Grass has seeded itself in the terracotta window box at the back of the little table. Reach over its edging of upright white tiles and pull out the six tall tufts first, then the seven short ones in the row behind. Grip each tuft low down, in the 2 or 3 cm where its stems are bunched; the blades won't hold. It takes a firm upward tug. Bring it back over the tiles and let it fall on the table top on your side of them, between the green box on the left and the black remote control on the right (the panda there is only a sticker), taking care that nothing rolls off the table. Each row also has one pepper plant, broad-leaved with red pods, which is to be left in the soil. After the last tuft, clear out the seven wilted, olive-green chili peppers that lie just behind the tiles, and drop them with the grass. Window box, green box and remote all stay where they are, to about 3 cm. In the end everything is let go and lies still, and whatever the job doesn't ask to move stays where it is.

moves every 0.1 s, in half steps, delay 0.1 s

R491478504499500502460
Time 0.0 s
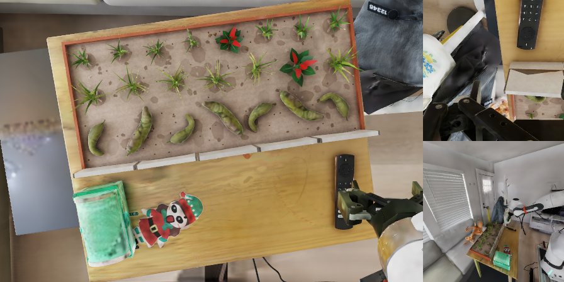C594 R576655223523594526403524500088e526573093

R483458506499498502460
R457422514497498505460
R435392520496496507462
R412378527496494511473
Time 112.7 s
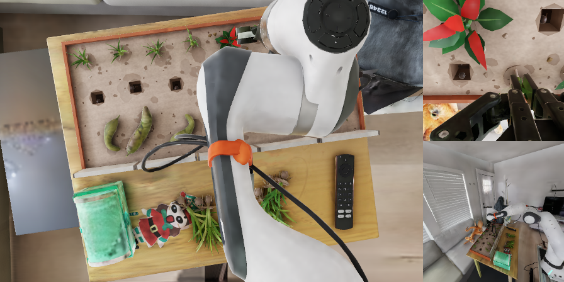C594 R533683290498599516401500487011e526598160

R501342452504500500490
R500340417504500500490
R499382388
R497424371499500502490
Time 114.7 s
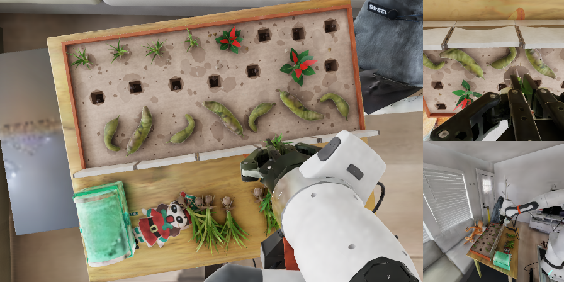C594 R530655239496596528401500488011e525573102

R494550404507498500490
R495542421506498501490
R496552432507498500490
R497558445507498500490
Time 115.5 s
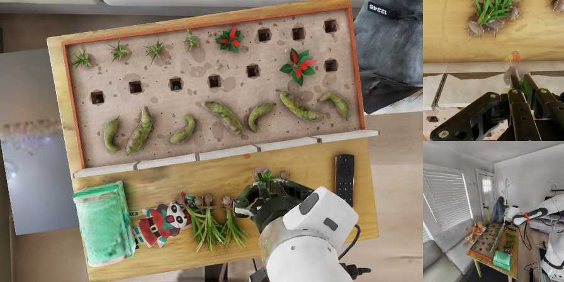C594 R530670224497595532401500488011e525573090

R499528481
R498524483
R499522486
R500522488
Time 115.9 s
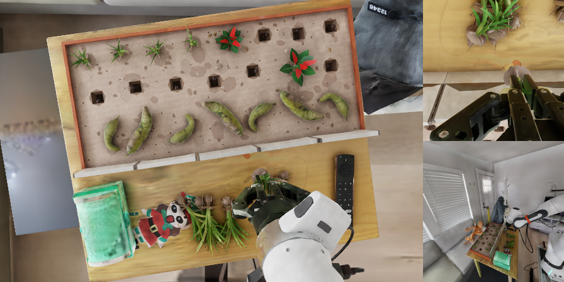C594 R530674222497594533401501488011e525573090

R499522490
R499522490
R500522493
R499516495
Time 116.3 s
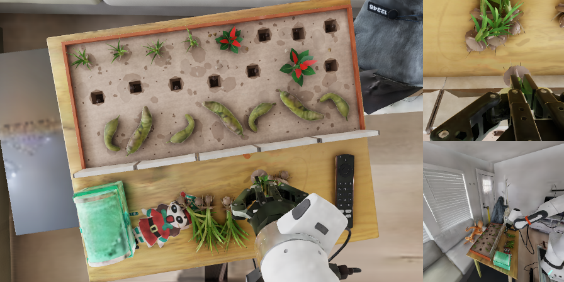C594 R530677221497594533401501488011e525573090

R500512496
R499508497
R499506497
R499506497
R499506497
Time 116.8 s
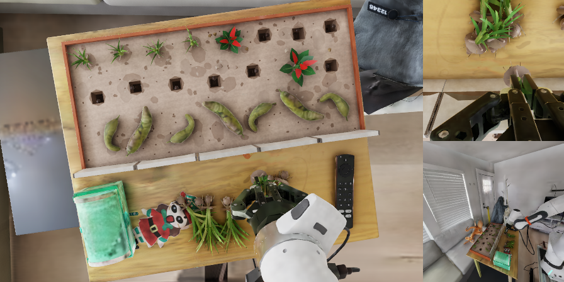C594 R530678221497594533401501488011e525573090

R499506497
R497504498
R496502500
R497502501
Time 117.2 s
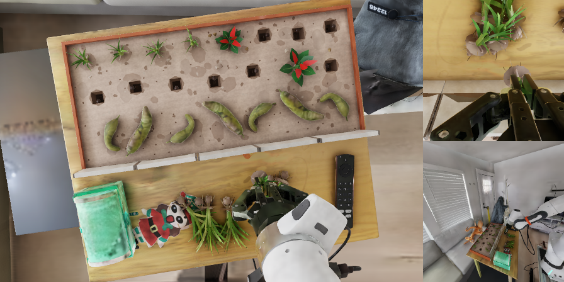C594 R530679221496594533401501487011e526573090

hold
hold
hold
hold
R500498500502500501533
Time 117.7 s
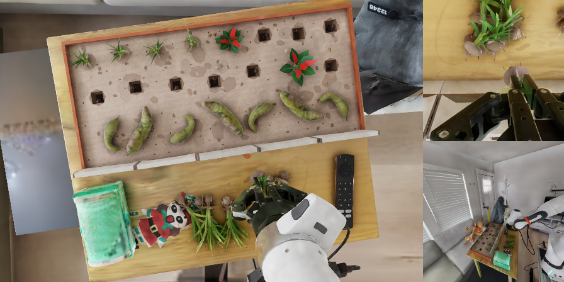C594 R529679221496594533401500486011e526573090

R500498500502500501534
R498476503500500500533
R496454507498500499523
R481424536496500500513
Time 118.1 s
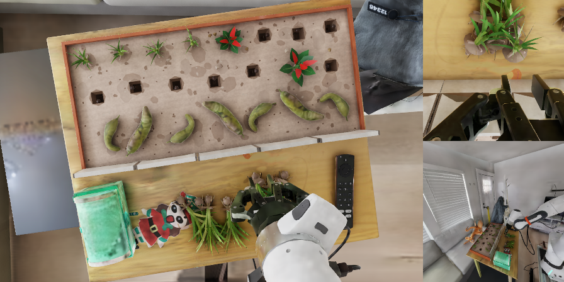C594 R530678221496594534401500486036e526573090

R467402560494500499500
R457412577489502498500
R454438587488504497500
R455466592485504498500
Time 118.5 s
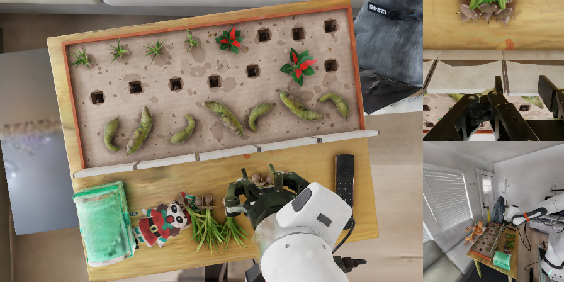C594 R525666229495594535401500485045e525573092

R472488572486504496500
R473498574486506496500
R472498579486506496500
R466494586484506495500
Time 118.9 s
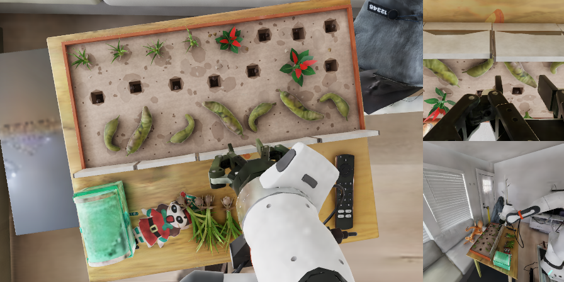C594 R520663238494594532401499484045e525573102

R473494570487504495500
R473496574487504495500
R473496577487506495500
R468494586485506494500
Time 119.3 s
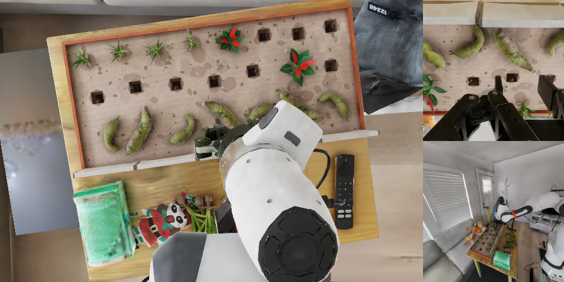C594 R514663250494596529401498484045e524574115

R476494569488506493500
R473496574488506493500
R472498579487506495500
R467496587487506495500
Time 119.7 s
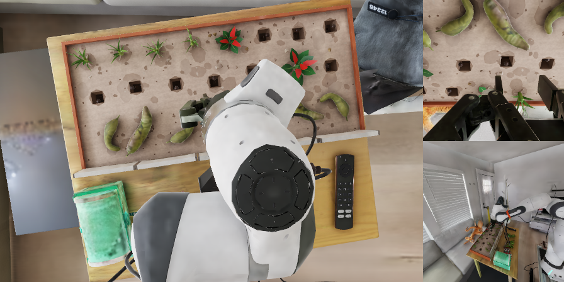C594 R509663260495597525401498484045e522577126

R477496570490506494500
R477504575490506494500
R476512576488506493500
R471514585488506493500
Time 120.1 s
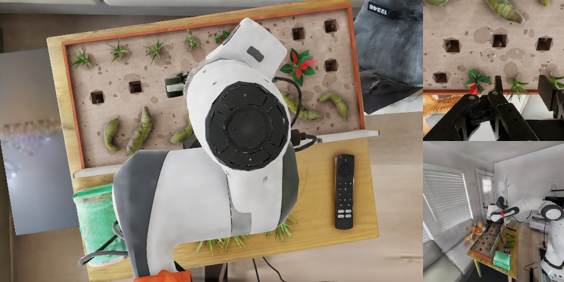C594 R505664269495597523401498484045e521581136

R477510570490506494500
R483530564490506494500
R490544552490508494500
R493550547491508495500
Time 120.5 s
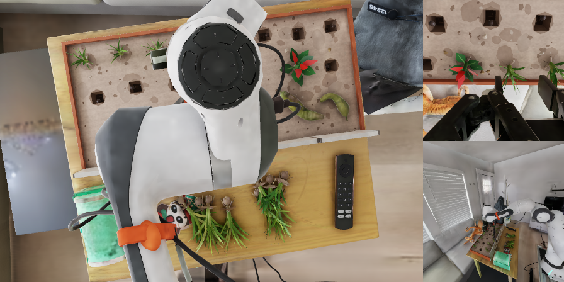C594 R500669280495598519401498484045e519588149

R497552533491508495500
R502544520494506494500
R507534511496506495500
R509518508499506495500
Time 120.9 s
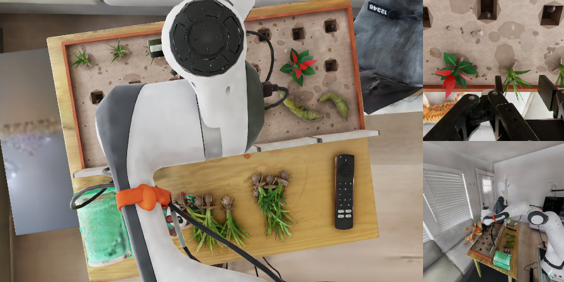C594 R498678284495599516401498484045e518594155

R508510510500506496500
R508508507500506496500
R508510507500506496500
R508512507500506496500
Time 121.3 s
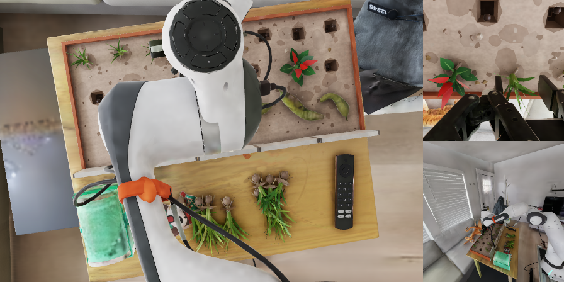C594 R498682284496599515401498484045e518595157

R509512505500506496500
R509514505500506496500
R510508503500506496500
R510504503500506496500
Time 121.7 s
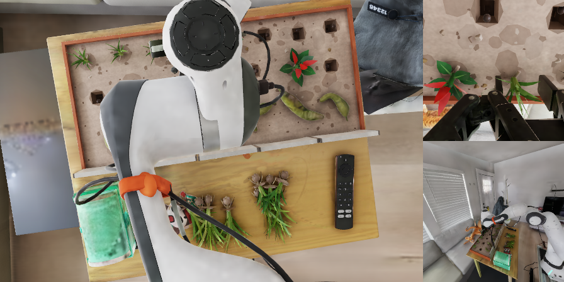C594 R498684284496599515401498484045e518596158

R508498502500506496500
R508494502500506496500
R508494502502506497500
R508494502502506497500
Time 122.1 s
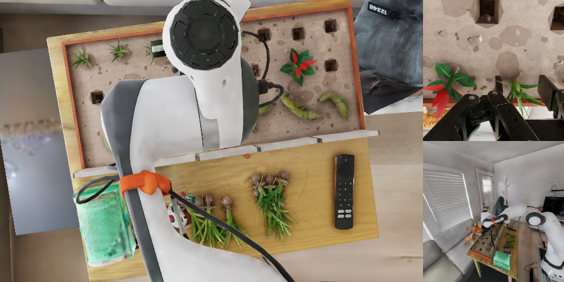C594 R498685285496599515401498484045e518597158

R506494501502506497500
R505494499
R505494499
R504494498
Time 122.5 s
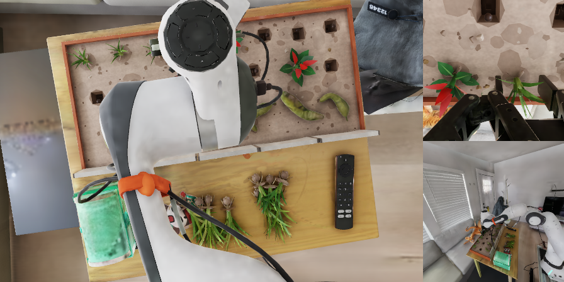C594 R498685285498599516401500486045e518597158

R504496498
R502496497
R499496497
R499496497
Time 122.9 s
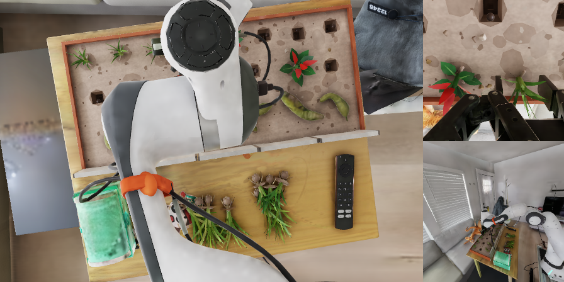C594 R499685285498599516401500487045e518596158

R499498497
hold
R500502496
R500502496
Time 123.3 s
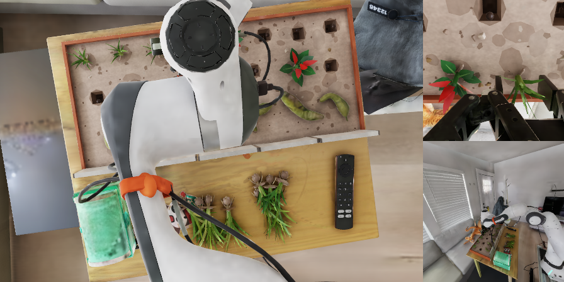C594 R499684285498599516401500487045e518596158

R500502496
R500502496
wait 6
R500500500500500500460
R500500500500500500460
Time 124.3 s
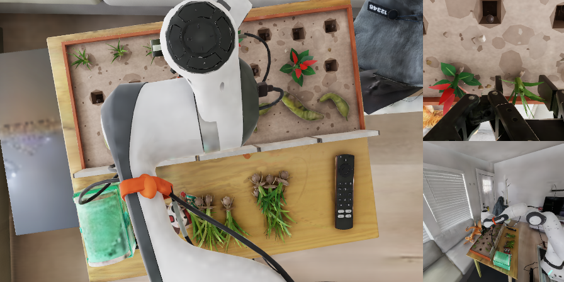C594 R499684285498599516401500487043e518596157

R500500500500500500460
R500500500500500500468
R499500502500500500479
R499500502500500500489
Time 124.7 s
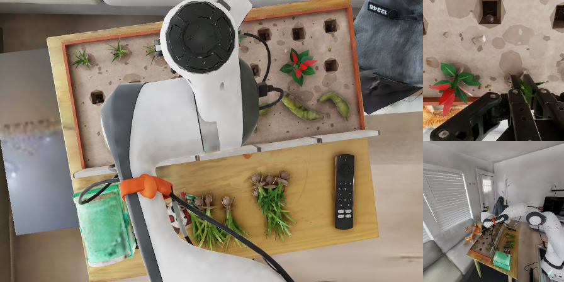C594 R499684285498599516401500487011e518596157

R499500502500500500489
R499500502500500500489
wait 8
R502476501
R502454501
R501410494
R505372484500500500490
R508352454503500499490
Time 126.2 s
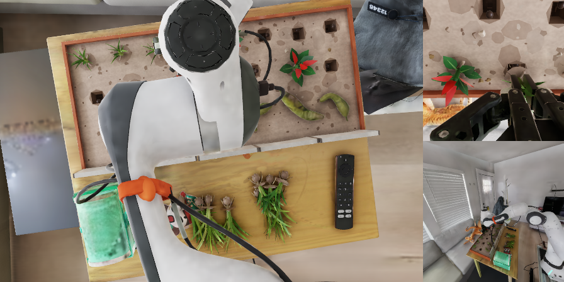C594 R499679285498599517401500487011e518595156

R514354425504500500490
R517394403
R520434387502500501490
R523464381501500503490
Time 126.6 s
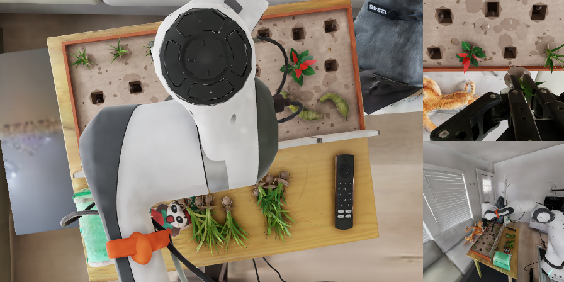C594 R500658279499598521401501487011e519587146

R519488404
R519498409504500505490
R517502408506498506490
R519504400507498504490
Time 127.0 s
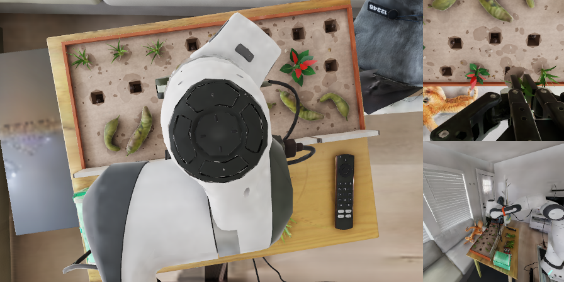C594 R503653266499598521401502488011e521579133

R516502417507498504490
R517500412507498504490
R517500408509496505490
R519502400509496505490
